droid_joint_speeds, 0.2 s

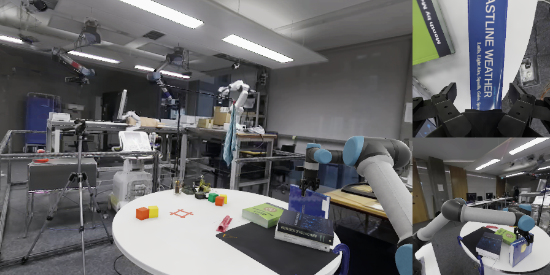R joints -224 -37 47 -100 -90 -28, 689 -477 153, 0 -1 -100, -27 -96 1, 75. Camera 74 917 530, 74 -67 -6, -66 -75 7

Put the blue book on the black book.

[0.00, 0.01, -0.04, 0.04, 0.00, -0.03, 0.59]
